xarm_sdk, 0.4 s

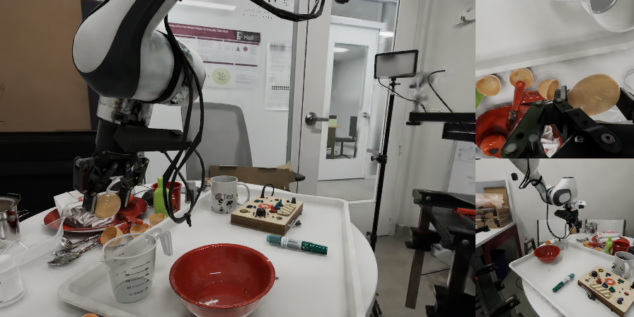R 761 147 125, 25 8 -96, 12 99 11, 59. Camera 344 485 306, 39 -90 -18, -92 -40 2
arm.set_servo_cartesian([761.2, 147.2, 124.6, 173.6, 13.9, 171.8])
arm.set_gripper_position(602)

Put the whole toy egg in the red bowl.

arm.set_servo_cartesian([676.8, 142.2, 135.8, 176.1, 11.7, 176.2])
arm.set_gripper_position(195)
